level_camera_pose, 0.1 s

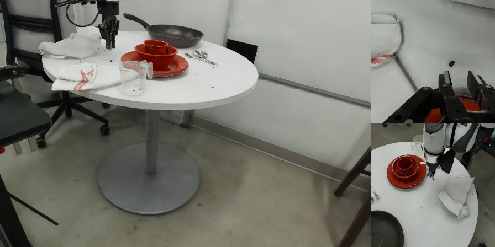R -260 281 964, 0 100 0, 17 0 98, 28. Camera 342, 6 53 85, 99 -11 0
R435570491500600500517500598028

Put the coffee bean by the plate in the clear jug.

R434576491500600500517500599028
